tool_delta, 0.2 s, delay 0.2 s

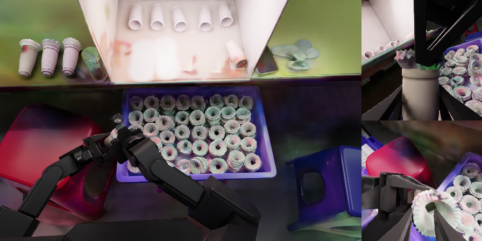R -176 764 288, -56 67 48, 75 17 64, 30. L -195 811 308, 86 -12 49, 49 42 -76, 46. Camera 750, 3 91 42, 100 -3 0

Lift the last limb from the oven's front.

R504516461496503502501 L504492493503497497455
